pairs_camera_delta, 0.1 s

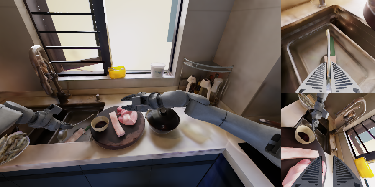R -101 59 667, -80 11 60, -4 -99 13, 34. L -478 226 774, 24 43 87, 86 32 -40, 11. Base. Camera 580, 1 -84 -54

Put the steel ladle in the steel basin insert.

R: position x=+0 y=+0 z=+0 grip=+1 | L: position x=+2 y=+13 z=+8 rotation rx=-0.2 ry=+0.1 rz=+0.0 grip=-11 | base forward=+0 left=+0 turn_left=+0.0
